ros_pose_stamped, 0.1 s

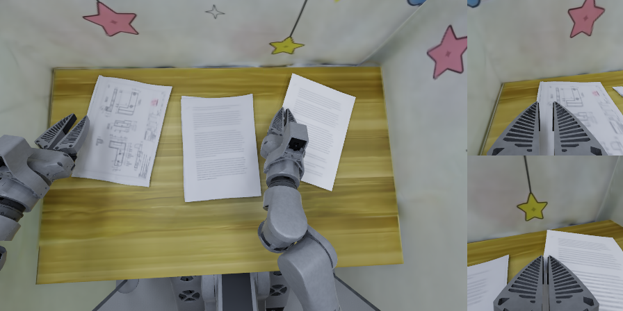R 593 -145 52, 82 -22 -53, -26 -96 -1, 8. L 578 396 74, 84 -14 -53, -17 -99 0, 25. Base. Camera 394 31 637, 14 -5 -99, -4 -100 5
right_pose: {position: {x: 0.5930, y: -0.1455, z: 0.0520}, orientation: {x: 0.867, y: -0.119, z: 0.481, w: 0.060}}
right_gripper: {position: 0.0076}
left_pose: {position: {x: 0.5783, y: 0.3959, z: 0.0736}, orientation: {x: 0.872, y: -0.075, z: 0.483, w: 0.041}}
left_gripper: {position: 0.0253}
base: {forward: 0.0000, left: 0.0000, turn_left: 0.000}

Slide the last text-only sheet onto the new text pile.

right_pose: {position: {x: 0.5851, y: -0.1160, z: 0.0517}, orientation: {x: 0.870, y: -0.100, z: 0.480, w: 0.050}}
right_gripper: {position: 0.0000}
left_pose: {position: {x: 0.5488, y: 0.3805, z: 0.0883}, orientation: {x: 0.872, y: -0.076, z: 0.482, w: 0.040}}
left_gripper: {position: 0.0260}
